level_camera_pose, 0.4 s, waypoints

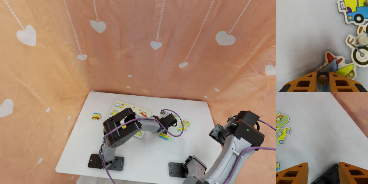R 419 600 202, 26 93 25, 70 0 -71, 33. L 180 792 352, 22 85 47, 91 0 -42, 11. Camera 811, 2 78 63, 100 -3 0
R605650300526593525570500429033 L545698338522585547591500458011

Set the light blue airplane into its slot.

R605650300526593525570499429034 L547688339530581551590493457000
